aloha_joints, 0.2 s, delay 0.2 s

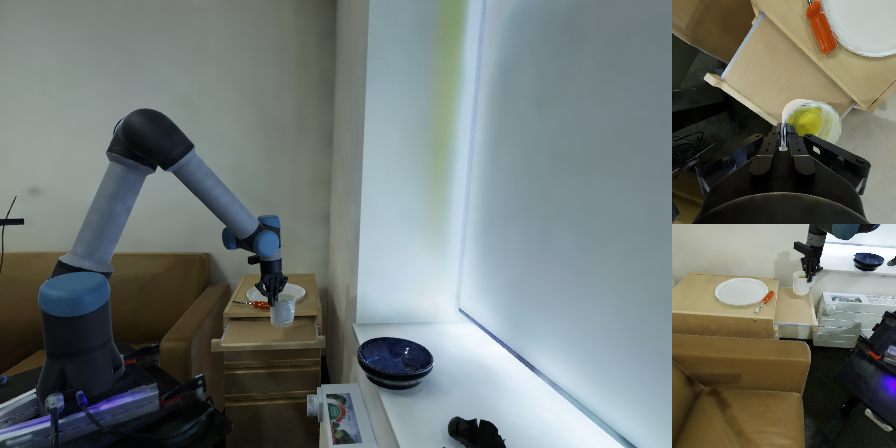R joints -193 -67 114 -140 -90 -95, 560 7 104, 4 0 -100, 99 -14 4, 7. Camera -216 -844 527, 80 59 -13, 60 -80 1
[-3.374, -1.163, 1.992, -2.442, -1.564, -1.667, 0.08]

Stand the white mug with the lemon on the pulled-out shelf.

[-3.250, -1.171, 2.059, -2.501, -1.567, -1.662, 0.00]
